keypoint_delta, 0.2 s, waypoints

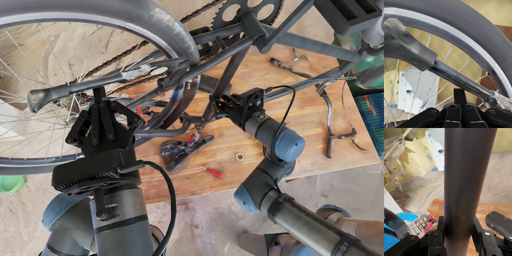R 82 745 392, -57 43 71, 82 24 51, 32. L -156 372 206, -26 -5 96, 96 -15 25, 0. Camera 1168, 0 94 35, 100 0 0

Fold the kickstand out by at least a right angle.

R500500500526508516473492483 L516479500523465498515471501
